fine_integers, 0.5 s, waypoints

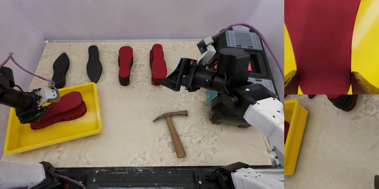R 315 -117 226, 59 69 -42, 41 -70 -58, 90. L 249 419 89, 13 -16 -98, -90 -44 -5, 49. Camera 0 -7 694, 49 -1 -87, -1 -100 0
31451,-11746,22622,-21497,-1785,-9719,8983,24853,41867,8942,25964,-16246,3028,4930

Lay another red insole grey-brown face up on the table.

31435,-11731,22628,-21488,-1794,-9710,9040,24727,31158,12810,26680,-8548,8947,852
